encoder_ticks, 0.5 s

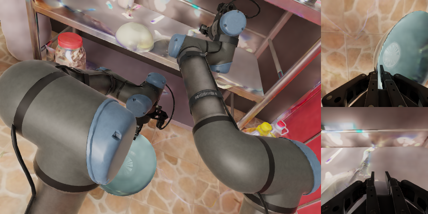R joints -70 -127 -55 -34 75 10, 925 -127 588, 82 2 -57, 3 -100 1, 27. L joints -99 -118 -97 -66 88 78, 535 17 201, -20 -1 -98, -98 -3 20, 7. Camera -5 9 998, 70 -5 -72, 24 -92 30
1252,609,1420,1656,2902,2159,27,917,706,940,1300,3044,2940,7

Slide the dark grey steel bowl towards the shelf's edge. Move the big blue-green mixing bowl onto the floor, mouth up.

1252,609,1420,1656,2902,2159,27,924,544,1031,1179,3014,2957,0
